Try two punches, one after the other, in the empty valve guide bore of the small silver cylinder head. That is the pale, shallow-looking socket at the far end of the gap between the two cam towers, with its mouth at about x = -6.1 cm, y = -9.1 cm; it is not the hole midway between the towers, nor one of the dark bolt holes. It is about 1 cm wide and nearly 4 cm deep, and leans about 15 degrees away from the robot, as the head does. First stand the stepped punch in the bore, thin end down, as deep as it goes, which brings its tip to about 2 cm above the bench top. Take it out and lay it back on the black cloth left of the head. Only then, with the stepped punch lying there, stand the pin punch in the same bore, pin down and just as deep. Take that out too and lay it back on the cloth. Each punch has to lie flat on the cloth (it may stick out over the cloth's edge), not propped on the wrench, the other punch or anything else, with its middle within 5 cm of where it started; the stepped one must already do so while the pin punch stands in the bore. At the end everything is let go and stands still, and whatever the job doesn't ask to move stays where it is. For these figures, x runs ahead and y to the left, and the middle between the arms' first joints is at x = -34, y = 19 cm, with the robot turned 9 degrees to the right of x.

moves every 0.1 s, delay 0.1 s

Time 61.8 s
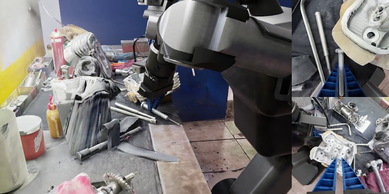C524 R505565500472590466424500565011e572526559 L504610458481595526575497566012e521528377

L497502503
L497502503
L498502503
L498502503
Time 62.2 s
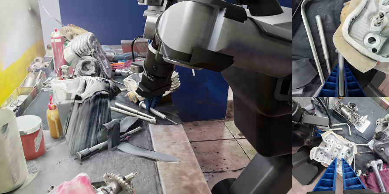C524 R505565500472590466424500565011e572526559 L503611460481595526575497566012e521529379

L498502503
L498502503
L497502503
L497501503
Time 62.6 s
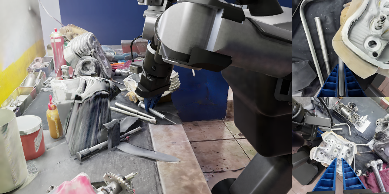C524 R505565500472590466424500565011e572526559 L502611461481595526575497566012e521529380

L497501503
L497501504
L498501503
L499501502
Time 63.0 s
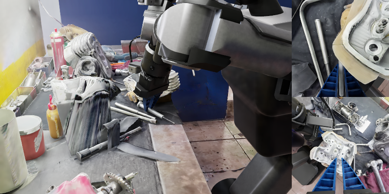C524 R505565500472590466424500565011e572526559 L501612461481595526575497566012e520530381

hold
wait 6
L499500501500501500515
L499500501500501500515
L500500500500500500511
